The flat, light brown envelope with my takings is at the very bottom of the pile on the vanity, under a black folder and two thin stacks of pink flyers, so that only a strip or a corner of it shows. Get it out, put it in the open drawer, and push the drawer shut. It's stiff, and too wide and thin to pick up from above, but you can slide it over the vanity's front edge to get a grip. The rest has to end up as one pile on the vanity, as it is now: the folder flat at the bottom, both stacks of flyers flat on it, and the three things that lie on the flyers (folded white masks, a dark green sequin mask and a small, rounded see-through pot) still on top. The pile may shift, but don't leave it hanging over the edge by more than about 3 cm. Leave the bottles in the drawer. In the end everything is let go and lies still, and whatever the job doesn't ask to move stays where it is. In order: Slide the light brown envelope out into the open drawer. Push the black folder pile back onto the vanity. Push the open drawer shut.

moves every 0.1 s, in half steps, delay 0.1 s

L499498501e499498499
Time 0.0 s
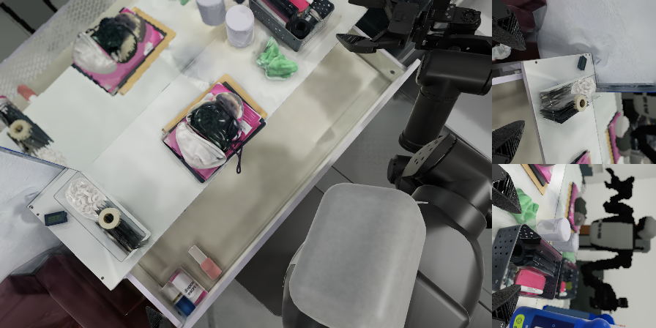C579 R552667370411527535537499593092e602693279 L436666205452557567583504556093e511661115

L492492503500502503500e490494496
L483484509499506507500e480486492
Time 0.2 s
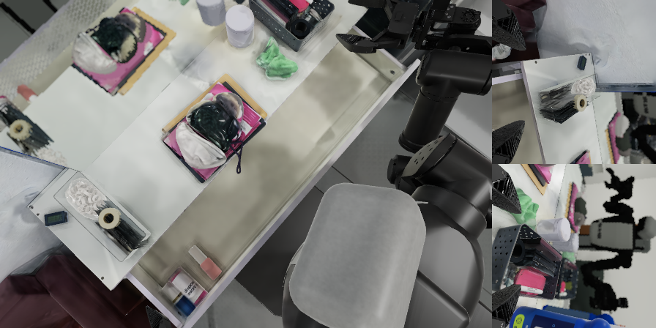C579 R552667370411527535537499593092e602693279 L436665205452557567583504556093e510661115

L478476515497510509500e466476487
L472468521497512509500e454468484
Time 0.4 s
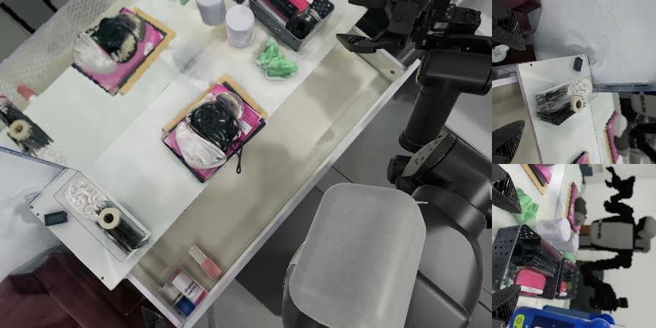C579 R552667370411527535537499593092e602693279 L434663206452556568584507554093e508659114

L467462529496516513500e443460485
L464456538496520516500e436454486
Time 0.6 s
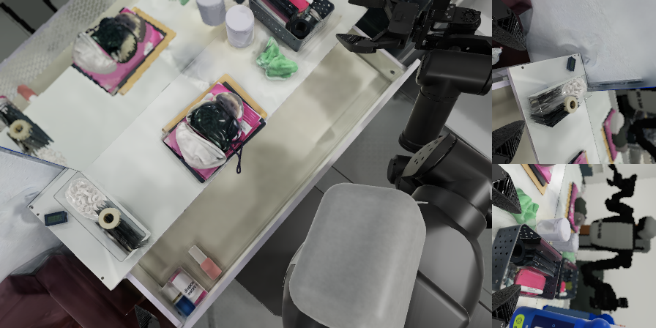C579 R552667370411527535537499593092e602693279 L431659208453554569586511550093e503656113

L467452549495524517500e428446489
L469448562493528519500e416438495
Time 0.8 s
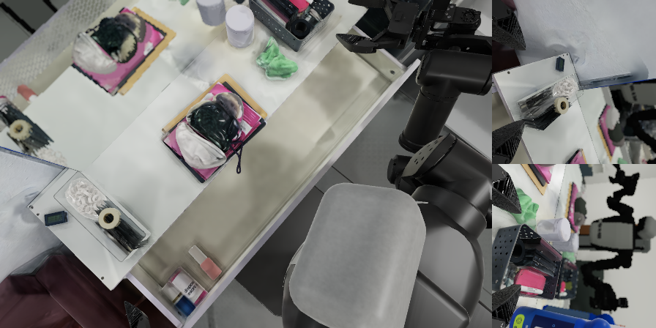C579 R552667370411527535537499593092e602693279 L427654212455552572589517543093e497651111

L477446574492534520500e410432502
L483448585489538520500e403428513
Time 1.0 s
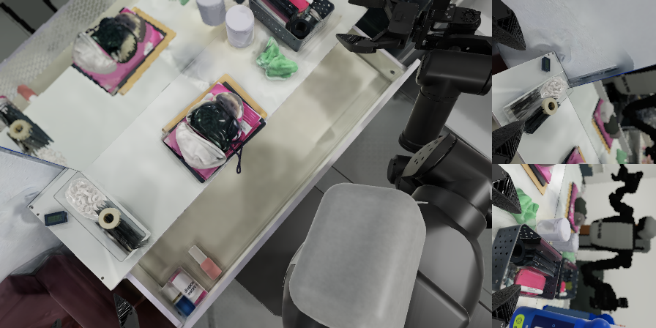C579 R552667370411527535537499593092e602693279 L424649219459551576591525533093e489645111

L494454596486540523500e400424524
L507458609485544524500e399422537
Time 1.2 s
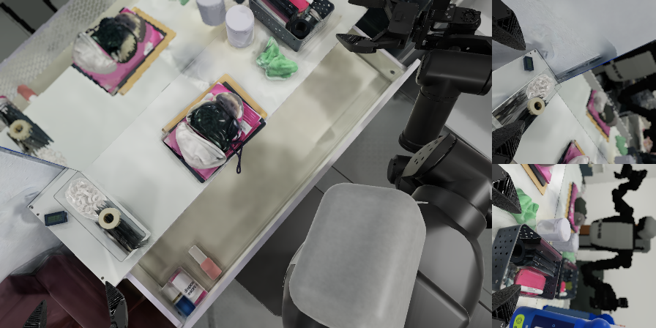C579 R552667370411527535537499593092e602693279 L422643228465550579592533520093e479638113

L523468618484550523500e400422551
L537480623481554523500e401424564
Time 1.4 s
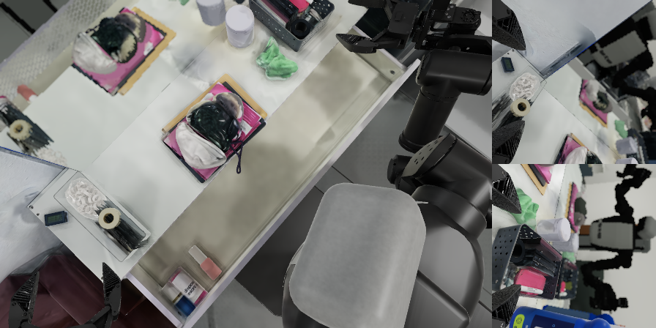C579 R552667370411527535537499593092e602693279 L423638239473552581591542503093e469630117

L553494624479556525500e406426579
L570508624477560525500e411432592
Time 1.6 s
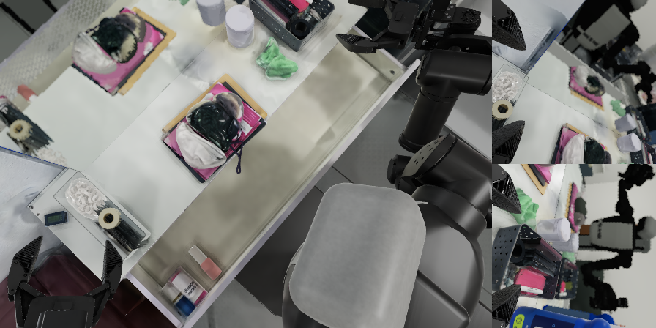C579 R552667370411527535537499593092e602693279 L427636251484555582585550483093e459623123

L582524619474562525500e417436606
L594538611472562526500e427442618
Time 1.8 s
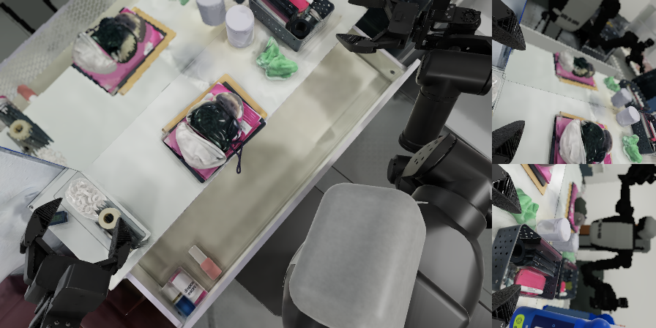C579 R552667370411527535537499593092e602693279 L434636264496561579574556462093e451616133

L602552599471562528500e437450625
L610564588470564529500e448458633
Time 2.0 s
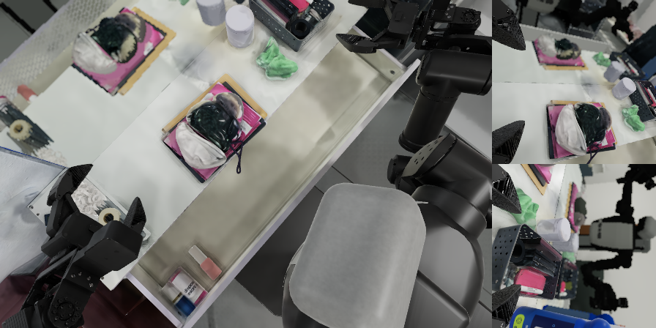C579 R552667370411527535537499593092e602693279 L444640274506568573557558442093e444611144

L611572575468564528500e460466638
L609580559467562529500e473476639
